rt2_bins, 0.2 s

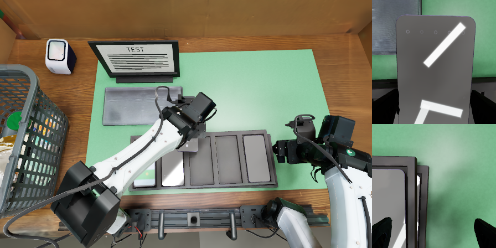R 210 -310 116, 33 1 -94, 4 -100 0, 88. L 294 20 101, 32 -5 -95, -4 -100 4, 76. Camera 66 32 791, 33 -1 -94, -3 -100 0

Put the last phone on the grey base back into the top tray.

0 128 128 128 128 128 128 18 116 111 128 128 127 129 83
